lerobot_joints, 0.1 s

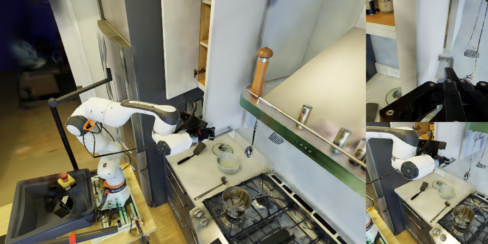R joints -23 -23 -20 -125 75 123 80, 512 -267 600, 92 30 -25, 32 -95 3, 0. Camera -19 -980 1290, 36 72 -59, 89 -45 0
{"j1.pos": -23.3, "j2.pos": -22.7, "j3.pos": -20.3, "j4.pos": -125.4, "j5.pos": 75.3, "j6.pos": 123.1, "j7.pos": 80.1, "grip.pos": 0}

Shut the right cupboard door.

{"j1.pos": -23.1, "j2.pos": -22.0, "j3.pos": -20.0, "j4.pos": -125.1, "j5.pos": 75.0, "j6.pos": 123.7, "j7.pos": 81.8, "grip.pos": 0}
